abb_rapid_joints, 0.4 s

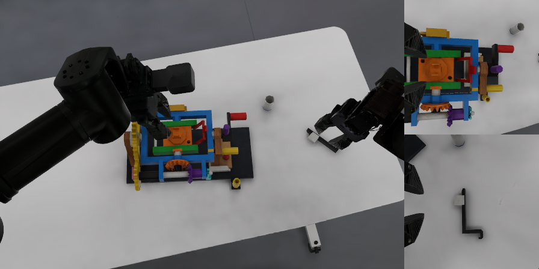R joints 140 -114 -140 -83 -161 30 -76, 462 -401 127, 11 14 -98, -78 -60 -17, 29. L joints -96 19 -93 -80 31 48 -65, 525 -15 231, -4 -30 -95, -99 14 -1, 35. Camera 149 -28 1099, 36 -7 -93, -18 -98 0
T_ROB_R: MoveAbsJ [139.7,-114.3,-140.3,-82.6,-161.0,29.8,-75.7], vmax, fine, tool0;
T_ROB_R: g_MoveTo 28.9;
T_ROB_L: MoveAbsJ [-96.2,18.9,-93.0,-80.0,31.3,48.4,-64.9], vmax, fine, tool0;
T_ROB_L: g_MoveTo 34.7;

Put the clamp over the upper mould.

T_ROB_R: MoveAbsJ [130.5,-118.2,-132.5,-68.2,-157.4,38.8,-77.4], vmax, fine, tool0;
T_ROB_R: g_MoveTo 27.3;
T_ROB_L: MoveAbsJ [-96.3,18.9,-92.9,-80.0,31.3,48.5,-64.9], vmax, fine, tool0;
T_ROB_L: g_MoveTo 36.4;
